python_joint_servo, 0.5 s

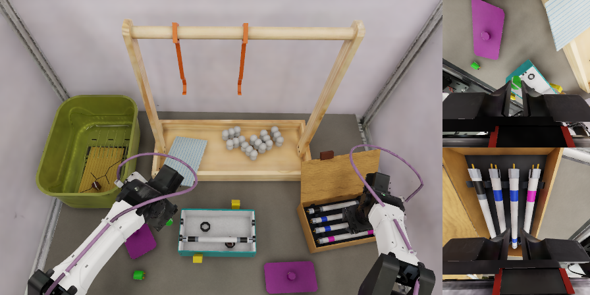R joints -19 95 65 -49 11 59, 301 -414 72, 11 -24 -96, -98 -18 -6, 25. L joints -31 92 85 -72 -16 -80, 283 154 169, 27 15 -95, 75 -65 11, 24. Camera 4 -2 1050, 50 0 -86, 1 -100 1
right.servo_j([-0.338, 1.654, 1.143, -0.848, 0.191, 1.037])
right.gripper.move(0.025)
left.servo_j([-0.536, 1.613, 1.476, -1.260, -0.272, -1.388])
left.gripper.move(0.024)

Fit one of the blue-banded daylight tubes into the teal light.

right.servo_j([-0.339, 1.654, 1.143, -0.848, 0.191, 1.037])
left.servo_j([-0.659, 1.780, 1.617, -1.227, -0.224, -1.485])
left.gripper.move(0.000)
